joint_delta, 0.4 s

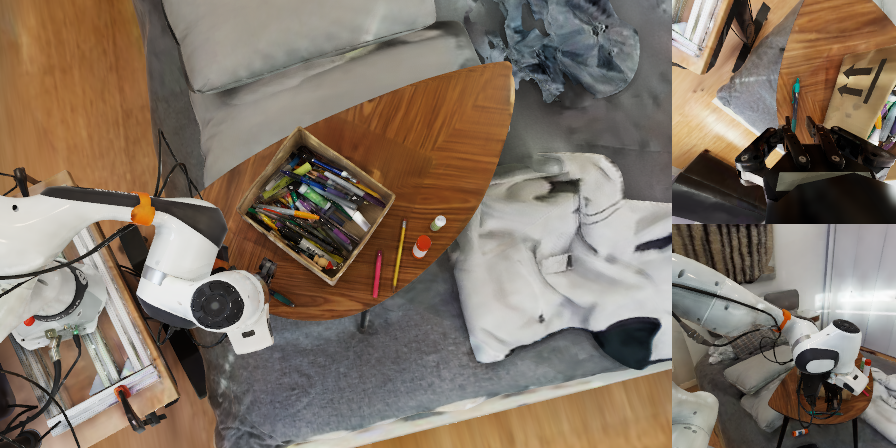R joints -52 -19 16 -145 18 128 11, 373 -226 64, 11 8 -99, 83 54 13, 27. Camera 455 -373 1290, 8 16 -98, 88 -48 0

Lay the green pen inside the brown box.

R498498501496505514520501
